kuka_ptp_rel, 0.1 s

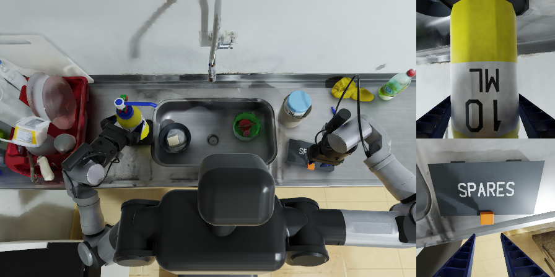R joints 14 -98 -26 -126 -100 89 -44, 228 -379 218, 0 0 -100, -22 -98 0, 41. L joints 9 33 38 -131 77 66 -64, 399 320 266, 81 -37 -45, 41 91 0, 88. Camera -18 29 1218, 33 0 -94, -1 -100 0

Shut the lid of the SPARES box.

R: GRIP(41.7)
L: GRIP(47.8)
